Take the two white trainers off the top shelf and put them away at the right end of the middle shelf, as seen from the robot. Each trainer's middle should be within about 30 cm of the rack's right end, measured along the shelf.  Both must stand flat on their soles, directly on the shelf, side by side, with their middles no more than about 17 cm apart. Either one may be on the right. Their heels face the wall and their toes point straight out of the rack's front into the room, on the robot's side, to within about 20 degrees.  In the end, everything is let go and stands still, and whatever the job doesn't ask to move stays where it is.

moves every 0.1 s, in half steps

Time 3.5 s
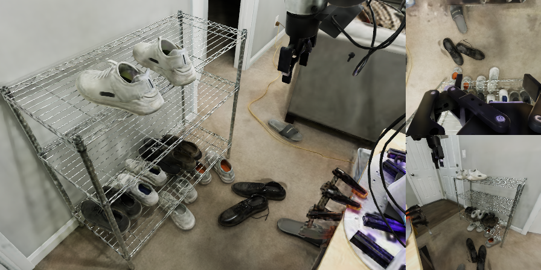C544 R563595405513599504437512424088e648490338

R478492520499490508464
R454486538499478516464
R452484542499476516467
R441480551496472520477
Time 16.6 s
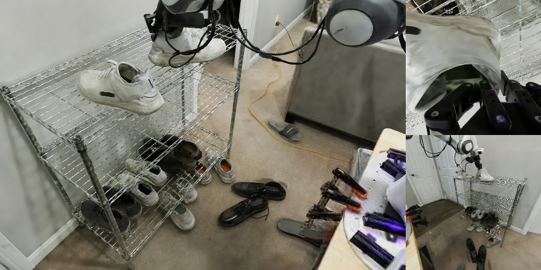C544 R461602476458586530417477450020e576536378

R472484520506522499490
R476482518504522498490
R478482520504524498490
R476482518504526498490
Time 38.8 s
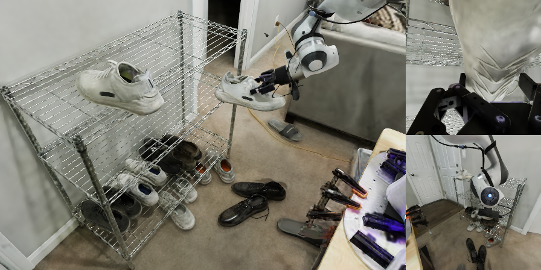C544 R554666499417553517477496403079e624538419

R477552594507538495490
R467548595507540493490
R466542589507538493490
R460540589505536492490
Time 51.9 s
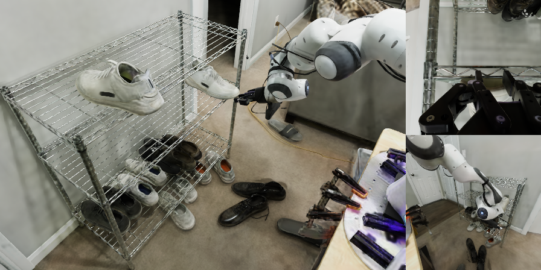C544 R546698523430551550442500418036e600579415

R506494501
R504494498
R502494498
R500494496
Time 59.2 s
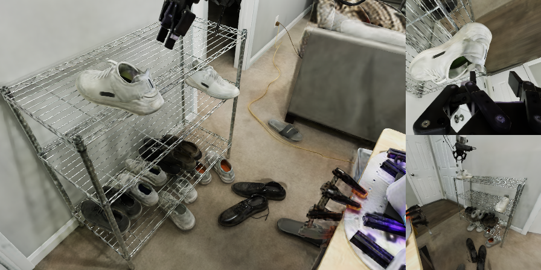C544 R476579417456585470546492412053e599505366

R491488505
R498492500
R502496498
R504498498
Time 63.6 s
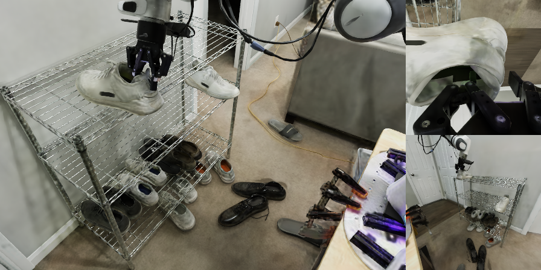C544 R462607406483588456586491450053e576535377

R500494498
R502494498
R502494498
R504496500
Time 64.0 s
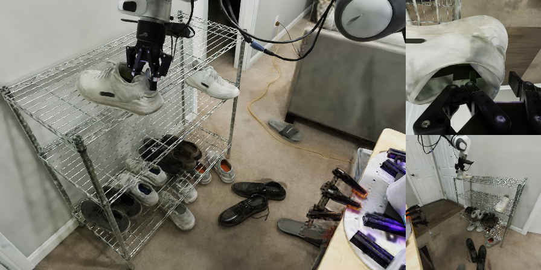C544 R462606406483588456586492450053e576535377

R502498500
hold
hold
hold
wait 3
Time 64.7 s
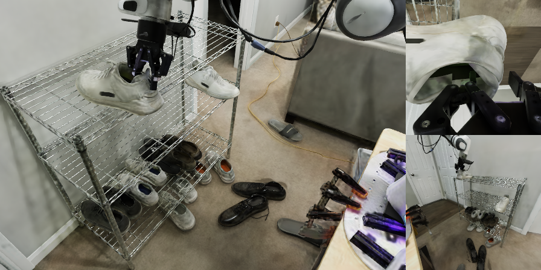C544 R462606406483588456586491450053e577534377

R500500502500500500460
R500500502500500500460
R500500502500500500460
R500500502500500500461
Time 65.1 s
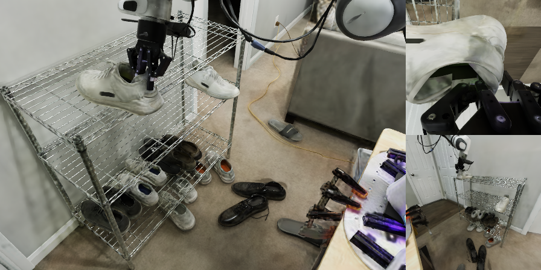C544 R462606406483588456586491450026e577534377

R500500502500500500470
R500500500500500500478
R498498500500500500480
R498498500500500500480
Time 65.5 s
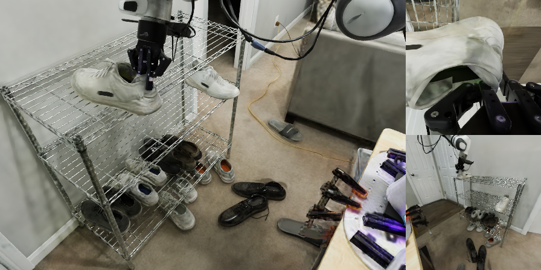C544 R462606406483588455586491449021e577534377

R498498500500500500480
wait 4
R495476508500508500490
R493452515500516500490
R487452529500532500490
R484456539500546500490
R484470543500554500490
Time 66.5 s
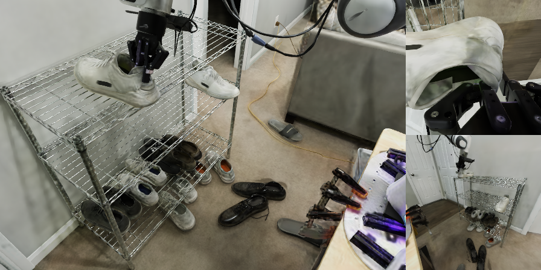C544 R460602409478588458580492441021e577533377

R488484543500558498490
R493492537498560496490
R493494534498560496490
R493494532498560498490
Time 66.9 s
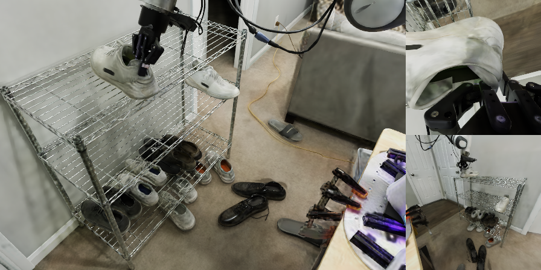C544 R457601417466588466559492419021e579529375

R493492532500560498490
R495490534500560498490
R497490534498560498490
R497490534498560498490
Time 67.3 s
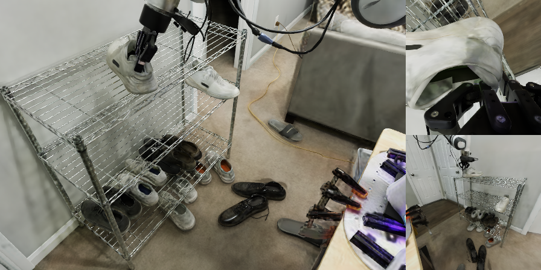C544 R454601424458588477534491406020e580526372

R497490536498560500490
R495492538498560500490
R495492536498560500490
R493492535496560500490
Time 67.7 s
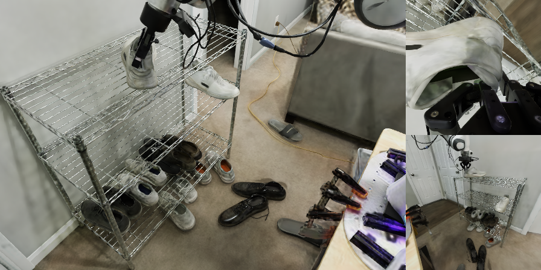C544 R452601430453587489506491401020e579525370

R493492537496560500490
R490492539496558500490
R488496541498558502490
R486500543498558502490
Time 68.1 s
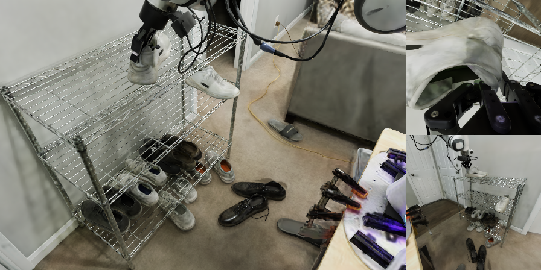C544 R451599435451587498481487403020e579525368

R484504545500558500490e483518490
R484506545500558500490
R482504549500558500490
R479502550500558500490
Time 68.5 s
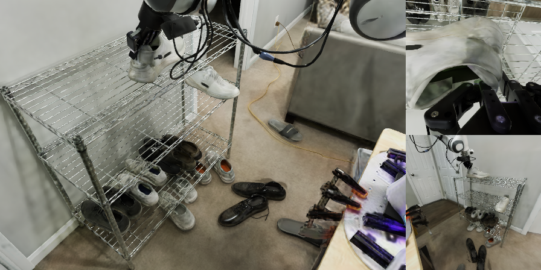C544 R450600442451587511452483414020e576528366

R477500552500558500490
R473500552502558500490
R471500552502558500490
R471502550504554500490
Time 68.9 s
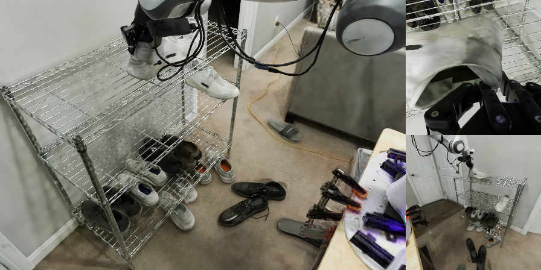C544 R448600447454587520432480429020e574532365

R474504544504548498490
R480506538502542496490
R486506527502528496490
R490504523503524494490
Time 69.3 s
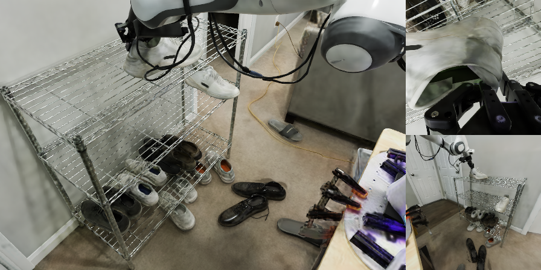C544 R445600452458586529419478445020e570539366

R492502521503522494490
R494502526503524494490
R493502528503526494490
R495504528503524494490
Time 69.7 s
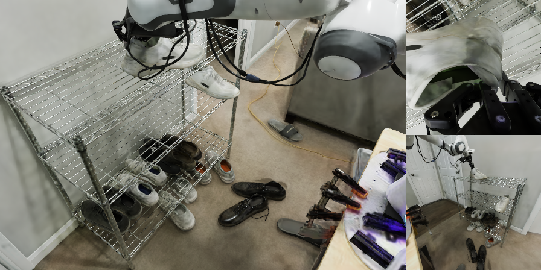C544 R444599454461586532413477455020e569543367

R498506524503518494490
R500506520503512494490
R503504514503508494490
R505502512505506494490
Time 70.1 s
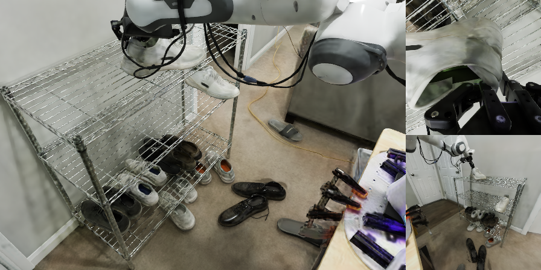C544 R443600456462586534412477459020e568547369

R505502510505504494490
R507502511505504494490
R505502509503502494490
R503502506
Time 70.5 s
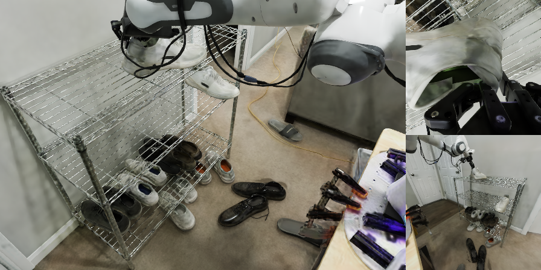C544 R443600456464586535411479460020e568547370

R502502504
hold
hold
hold
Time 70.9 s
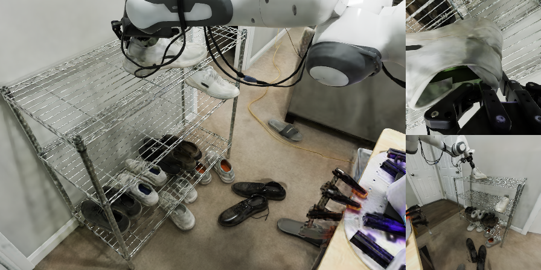C544 R444600457465587536410480460020e568549371

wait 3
R502508498
R502514498498502500490
R502520498
R502524498498504498490
R502526498
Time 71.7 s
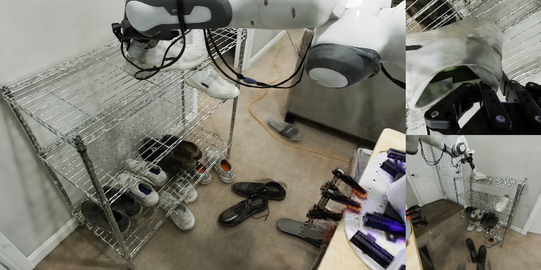C544 R444603457466587536410481461020e568550371

R502524498
R500520498
R500512498
R500506498
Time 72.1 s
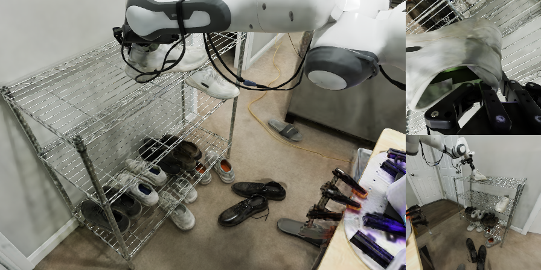C544 R444605457467587536409481462020e568550371

hold
hold
hold
R498502498500502500533
R498502498500502500533
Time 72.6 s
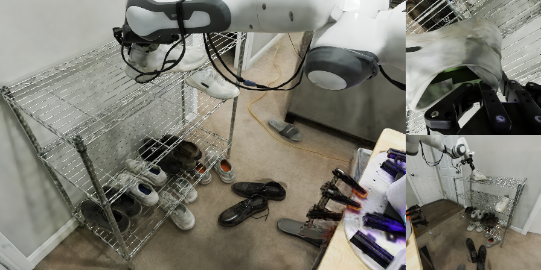C544 R444605457467587536409481462025e568551371

R498502498500500500532
R500504498500500500523
R500506500500500500514
R500506500500500500505
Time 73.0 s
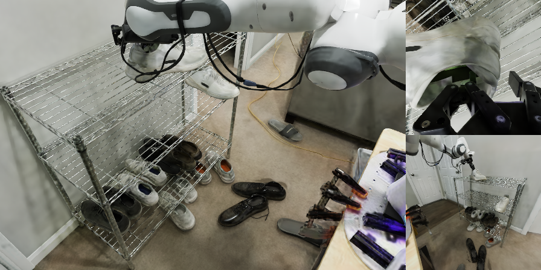C544 R444605457467587536409481462053e568551371

R500506500
R500506500
R500504500
hold
hold
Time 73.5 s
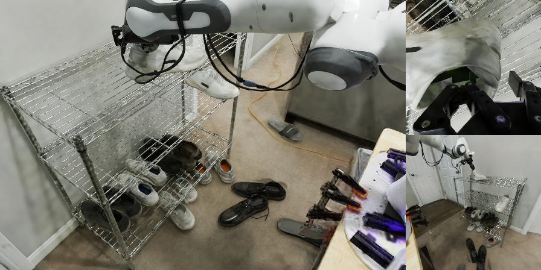C544 R444605457467587536409482462053e568551371

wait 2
R511470487
R522440476
R539412463500498502500
R554394455498494502500
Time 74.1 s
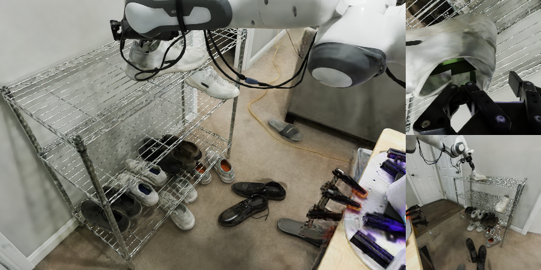C544 R445598456466586539409481462053e569545367

R575408467500476504500
R592432480503460506500
R603464495505450507500
R603488495503444510500
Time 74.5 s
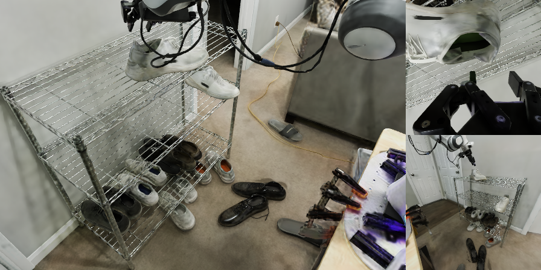C544 R454586458457582538417480449053e575529361

R595496489503440510500
R588492486505438514500
R581482489509438515500
R579472491511438517500
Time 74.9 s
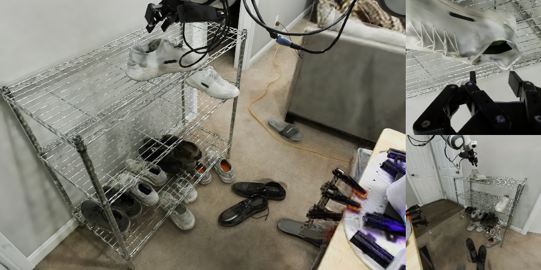C544 R466588461444578528434479428053e585517365

R575468497513438517500e598428549
R570466500512438519500
R568466506514440519500
R564468508514440519500
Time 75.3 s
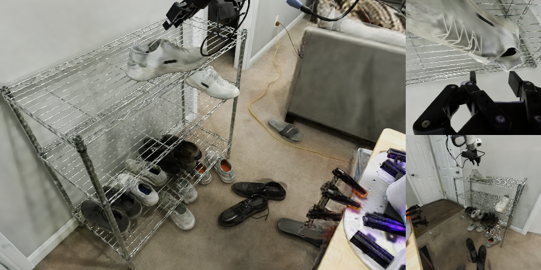C544 R477587466433572516457480412053e595510372

R560470507514438519500
R553472509514438521500
R549472512514438521500
R547474516516440524500
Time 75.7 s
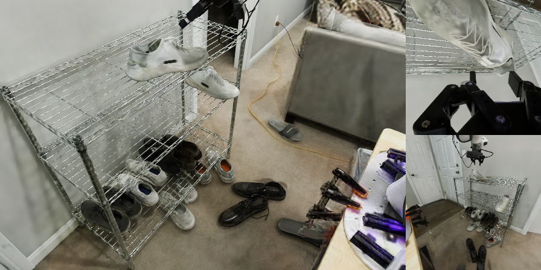C544 R486587469427568503480483403053e601509378

R540472522516440526500
R536472527516440526500
R527474533516444526500
R519478536516450524500
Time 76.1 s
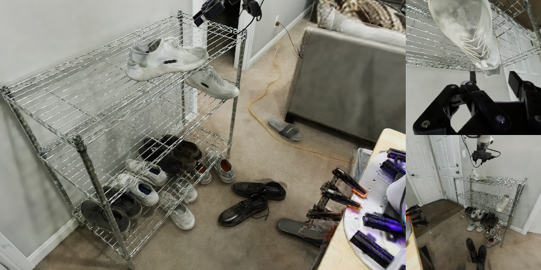C544 R496586473423562484511488401053e605510386

R509482533514458521500
R496484524511468517500
R492482519509472517500
R493482515509474515500
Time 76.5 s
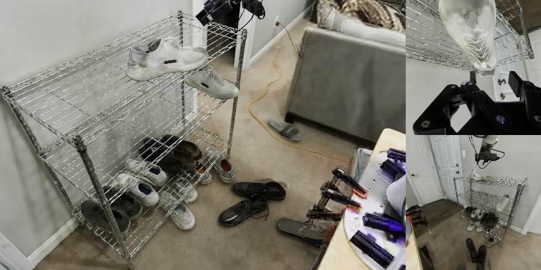C544 R499586476423559476524492403053e605514391

R497480516509476515500
R502480518509476513500
R504480518507476513500
R506480519507476513500
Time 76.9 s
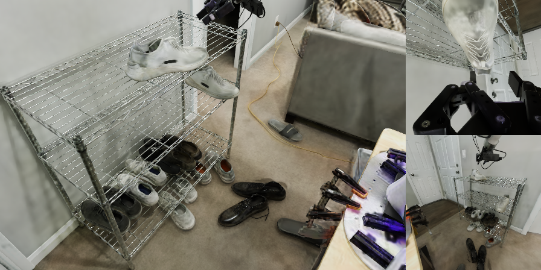C544 R500586477423557471532495405053e605517395

R505484516507480511500
R501484514507484509500
R497484508507486509500
R494482503505488507500
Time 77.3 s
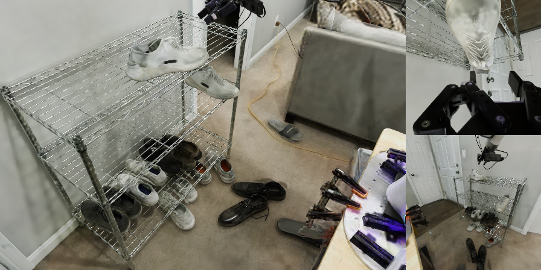C544 R501586479423556468536497407053e605519397

R494482501505490507500
R496482504505490507500
R498486504503492506500
R500490504502494504500
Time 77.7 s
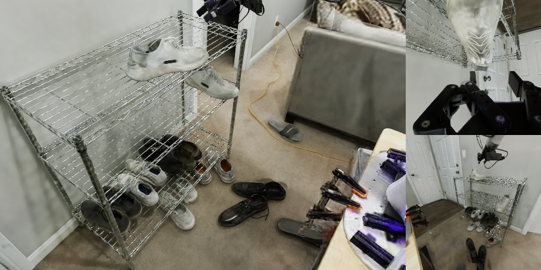C544 R500584479423555466540499408053e606520398

R500498502
R498502500
R498502498
hold
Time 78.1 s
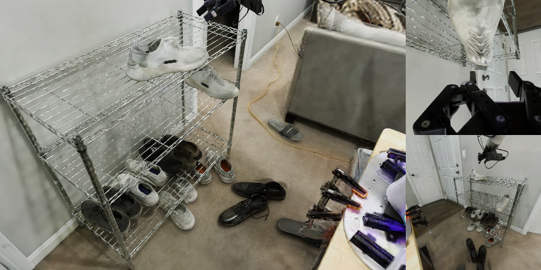C544 R500584480423554466541500409053e606521399

hold
hold
hold
R477514492500500498536
R453530484500500498536
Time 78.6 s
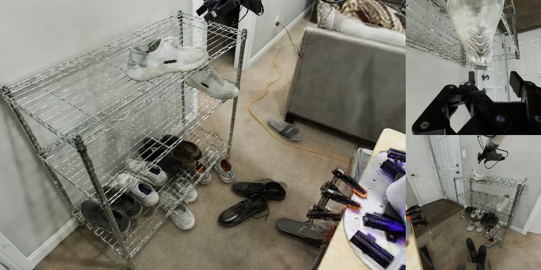C544 R500584479423554465541500409056e606521399

R438542478500498498532
R422554479500500498524
R415560484502502498515
R417554490502502500506
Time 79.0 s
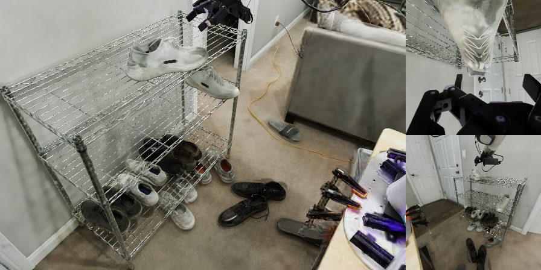C544 R490591473425554462545499411088e601526400

R416554492
R418554493
R430546498
R434544498500506500500
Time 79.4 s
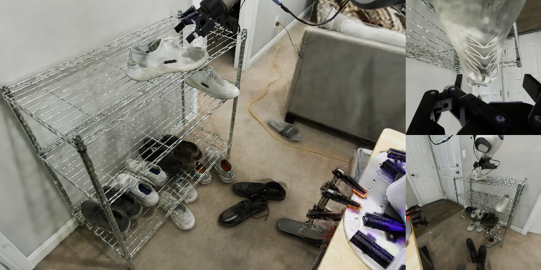C544 R482598470426555461546500411088e596532401

R442538499498508500500
R448532501498508500500
R457524504498510500500
R461520505498510502500
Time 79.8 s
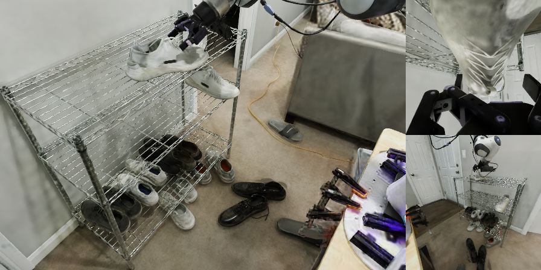C544 R476604468426555461547501412088e593537401

R465516505498510502500
R468514503498510502500
R468514503498510502500
R468514503498510502500
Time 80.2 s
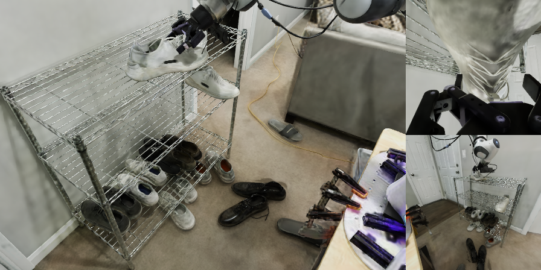C544 R473607467426555461547501412088e592539401

R470514503498510502500
R470514503496510502500
R473512506496510502500
R477506508498510502500
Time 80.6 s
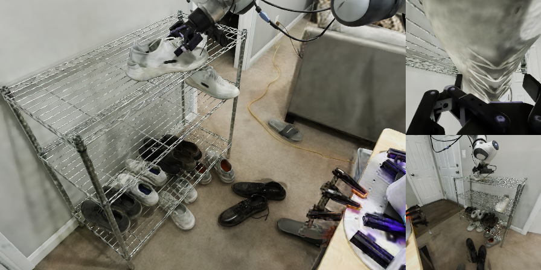C544 R472609467426555461547501412088e591541402

R479504508498510500500
R481502508498510500500
R481502506498510500500
R483502509496510500500
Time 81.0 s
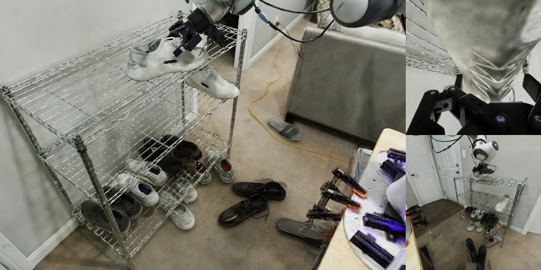C544 R471609467426555462546501411088e591541401

R486502505496508500500
R491502505
R496500504
hold
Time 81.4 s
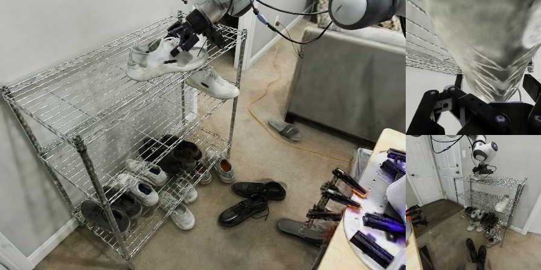C544 R469609467425554463544499410088e590542401

hold
hold
hold
hold
